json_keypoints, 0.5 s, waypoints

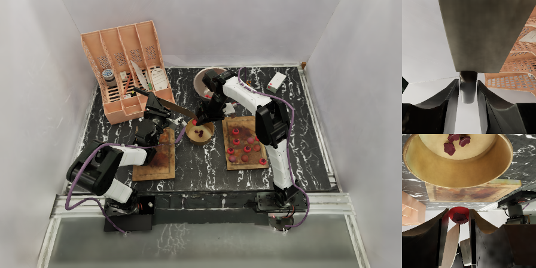R 328 17 120, -16 35 -92, -96 -26 7, 27. L 379 202 227, 98 -17 5, 10 29 -95, 22. Camera -203 23 971, 48 -1 -88, -4 -100 -1
{"right": {"points": [347.8, -24.6, 230.7, 350.9, 23.0, 118.1, 305.9, 11.1, 121.5]}, "left": {"points": [261.0, 222.7, 220.9, 381.2, 208.2, 207.4, 377.0, 196.0, 246.9]}}

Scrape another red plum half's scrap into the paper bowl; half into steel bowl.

{"right": {"points": [348.1, -23.7, 232.0, 351.3, 24.4, 119.9, 308.1, 12.8, 122.6]}, "left": {"points": [261.2, 220.8, 218.4, 380.0, 202.1, 212.9, 378.2, 195.9, 231.9]}}
